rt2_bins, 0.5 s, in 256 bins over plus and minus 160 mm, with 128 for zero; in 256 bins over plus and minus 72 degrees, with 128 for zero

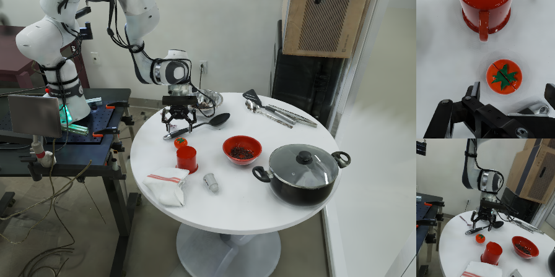R 447 -41 72, -1 -34 -94, -100 1 1, 81. Camera 562 -1166 924, 1 79 -62, 100 -1 0

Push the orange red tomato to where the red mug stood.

0 127 120 107 128 128 128 0
